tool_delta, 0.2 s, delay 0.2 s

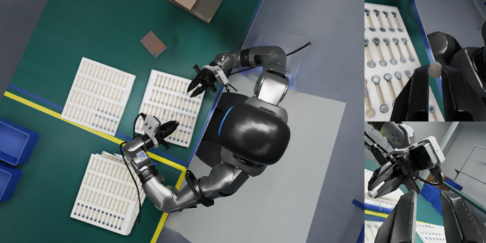R 30 940 119, -66 -31 -69, -50 -50 71, 17. L -24 983 18, 78 36 51, 62 -51 -59, 8. Camera 1099, 0 100 3, 100 0 0

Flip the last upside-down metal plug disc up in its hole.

R503489507504502501501 L530506499496533476494
